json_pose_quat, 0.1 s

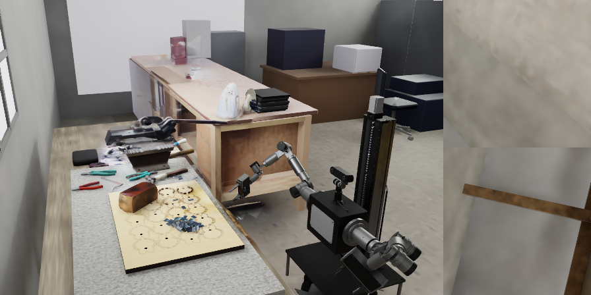R 472 -619 -404, 88 41 -24, 16 23 96, 92. L 440 560 -230, 7 -57 -82, -41 73 -55, 92. Base. Head 0 -7. Camera 1371 1641 835, -32 -88 -34, -94 35 0
{"right": {"position": [0.472, -0.619, -0.404], "rotation": [0.367, 0.376, 0.693, 0.494], "gripper": 0.092}, "left": {"position": [0.440, 0.560, -0.230], "rotation": [0.028, 0.210, -0.929, 0.302], "gripper": 0.092}, "base": [0.000, 0.000, 0.000], "head": [0.000, -0.120]}

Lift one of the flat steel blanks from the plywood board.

{"right": {"position": [0.464, -0.603, -0.376], "rotation": [0.365, 0.332, 0.724, 0.483]}, "left": {"rotation": [0.028, 0.211, -0.930, 0.301]}}
